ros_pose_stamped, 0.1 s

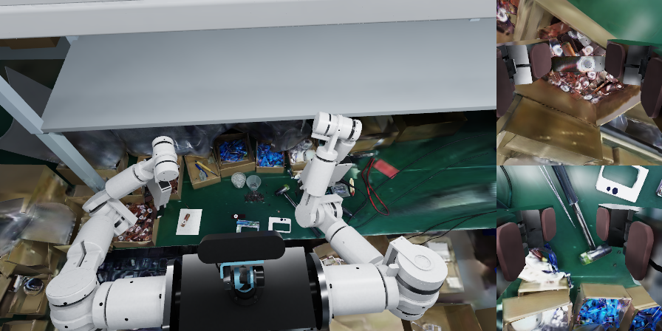R 413 -268 138, -2 18 -98, -10 98 18, 57. L 425 399 103, -6 36 -93, -88 -46 -12, 57. Camera -101 -11 1277, 52 -2 -86, -6 -100 -2
right_pose: {position: {x: 0.4134, y: -0.2681, z: 0.1382}, orientation: {x: 0.053, y: -0.994, z: -0.091, w: 0.007}}
right_gripper: {position: 0.0572}
left_pose: {position: {x: 0.4247, y: 0.3989, z: 0.1034}, orientation: {x: -0.845, y: 0.502, z: 0.118, w: 0.141}}
left_gripper: {position: 0.0565}

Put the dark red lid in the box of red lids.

right_pose: {position: {x: 0.4136, y: -0.2682, z: 0.1381}, orientation: {x: 0.053, y: -0.994, z: -0.091, w: 0.007}}
left_pose: {position: {x: 0.4023, y: 0.4622, z: 0.1045}, orientation: {x: -0.838, y: 0.491, z: 0.168, w: 0.171}}
left_gripper: {position: 0.0558}
